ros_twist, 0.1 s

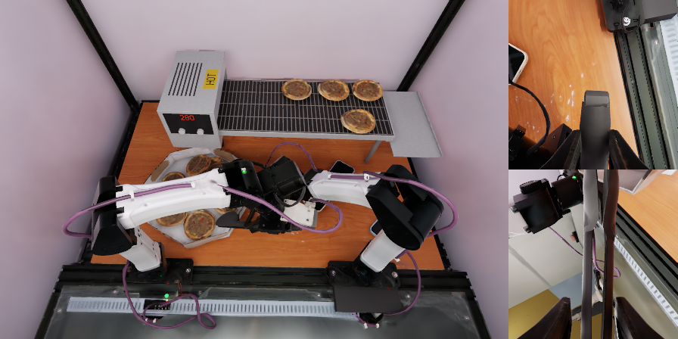R 103 28 128, -55 76 -35, -9 -47 -88, 27. L 86 -70 197, -8 -44 -89, -98 20 -1, 17. Camera -147 1 851, 52 2 -85, 2 -100 -2

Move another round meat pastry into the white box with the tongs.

right_twist: {linear: {x: 0.000, y: 0.000, z: 0.000}, angular: {x: 0.00, y: 0.00, z: 0.00}}
right_gripper: {position: 0.026}
left_twist: {linear: {x: 0.000, y: 0.000, z: 0.000}, angular: {x: -0.01, y: -0.04, z: 0.04}}
left_gripper: {position: 0.012}
